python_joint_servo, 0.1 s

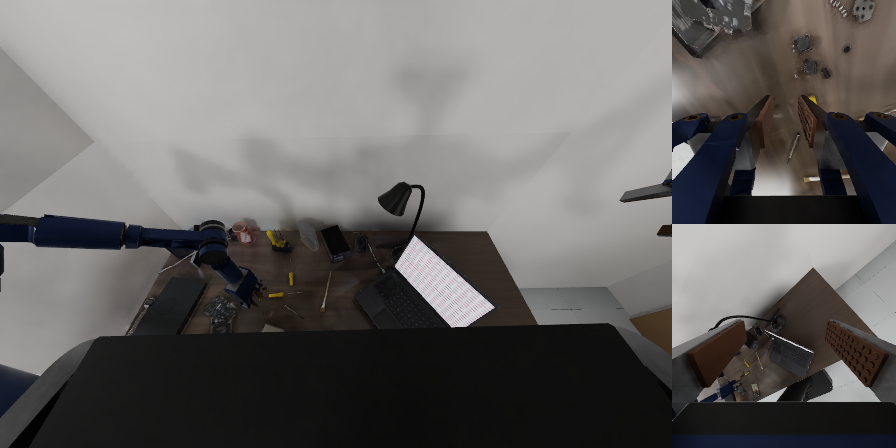R joints 95 -64 -152 -72 -145 -100, 253 -513 564, 54 12 -83, -54 -71 -45, 75. L joints 36 45 -97 113 -53 40, 298 322 80, 0 0 -100, 95 -32 0, 26. Torso joints 238. Base. Camera 21 2 861, 62 2 -78, -2 -100 -4
right.servo_j([1.649, -1.116, -2.648, -1.250, -2.523, -1.742])
right.gripper.move(0.075)
left.servo_j([0.626, 0.784, -1.695, 1.978, -0.918, 0.693])
left.gripper.move(0.026)
torso.move(0.238)
base.move(0.000, 0.000, 0.000)

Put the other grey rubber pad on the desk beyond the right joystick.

left.servo_j([0.662, 0.796, -1.779, 2.084, -0.946, 0.352])
left.gripper.move(0.027)
